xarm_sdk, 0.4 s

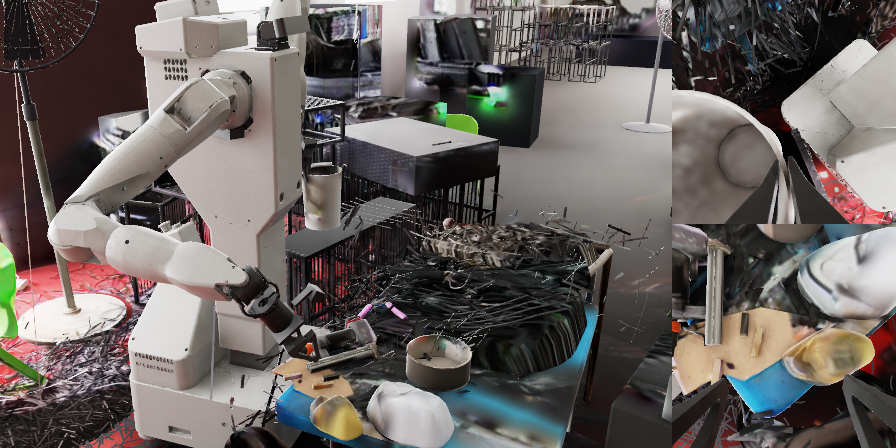R 391 -497 641, 42 42 -81, 71 -70 1, 89. L 59 303 765, 42 -34 -84, -65 -76 -2, 7. Camera 889 -1653 1381, -33 88 -34, 94 35 0
right.set_servo_cartesian([391.3, -496.5, 641.5, 179.6, -36.0, 45.8])
right.set_gripper_position(844)
left.set_servo_cartesian([59.1, 303.4, 764.9, -178.8, -32.5, -41.3])
left.set_gripper_position(63)

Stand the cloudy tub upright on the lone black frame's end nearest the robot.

right.set_servo_cartesian([391.8, -496.3, 643.8, 179.1, -36.2, 45.9])
right.set_gripper_position(843)
left.set_servo_cartesian([-2.4, 304.5, 739.5, -179.8, -31.9, -39.6])
left.set_gripper_position(0)
